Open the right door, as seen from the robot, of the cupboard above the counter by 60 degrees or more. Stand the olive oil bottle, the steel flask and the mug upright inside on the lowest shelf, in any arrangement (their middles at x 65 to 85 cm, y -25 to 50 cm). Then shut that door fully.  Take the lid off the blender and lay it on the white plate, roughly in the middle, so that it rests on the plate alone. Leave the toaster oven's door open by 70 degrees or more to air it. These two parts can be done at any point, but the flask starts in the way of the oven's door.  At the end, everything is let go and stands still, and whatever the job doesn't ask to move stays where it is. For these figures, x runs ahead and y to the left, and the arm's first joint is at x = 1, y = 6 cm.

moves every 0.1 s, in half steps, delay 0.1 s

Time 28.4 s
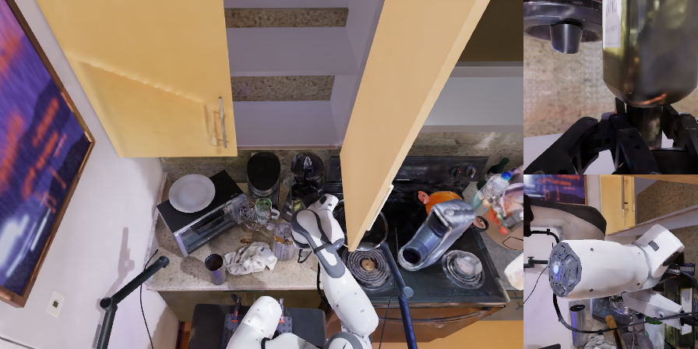C552 R538770462475512596403503474029e560761293

R514402477498530506490
R509432484498520506490
R506458490496512505490
R505480493498508506490
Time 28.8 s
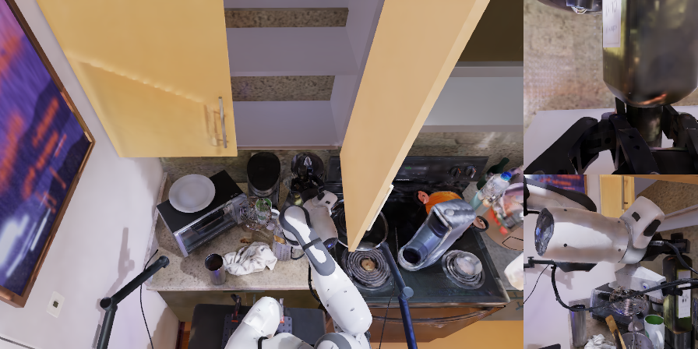C552 R538761460483513598402503483029e555754292

R506484496500506506490
R506482496501504507490
R504478495501502507490
R504478495501502507490
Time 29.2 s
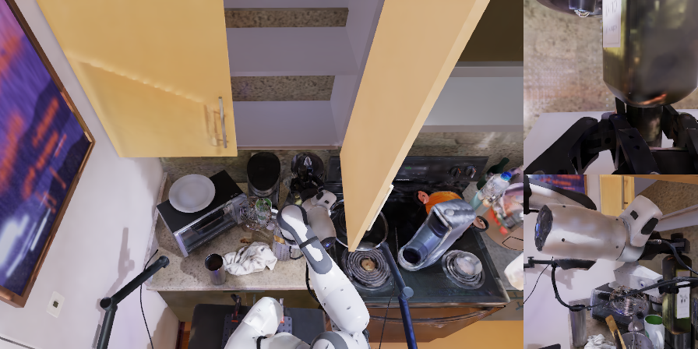C552 R538762460485514598401502484029e554752292

R503480497
R504486500
R504492502
R503496503
